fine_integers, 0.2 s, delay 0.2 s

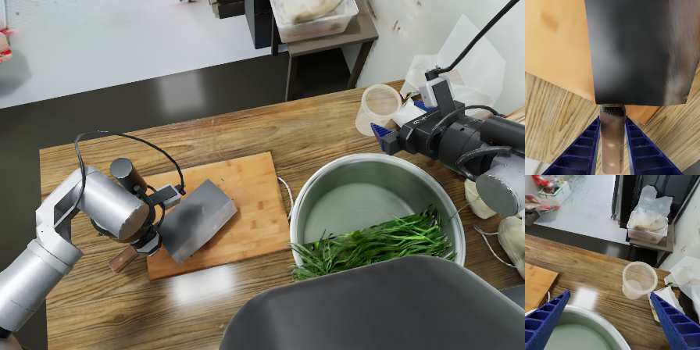R 439 -323 264, 78 21 -59, 26 -97 0, 103. L 349 237 80, -1 0 -100, -87 -48 0, 31. Camera 142 20 922, 33 -8 -94, -23 -97 0
43880,-32268,26359,-26788,-3519,-13567,10340,34918,23734,8006,-27056,15950,104,3076

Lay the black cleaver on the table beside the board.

43880,-32268,26359,-26788,-3519,-13567,10340,33134,29763,7886,-29216,11692,84,0
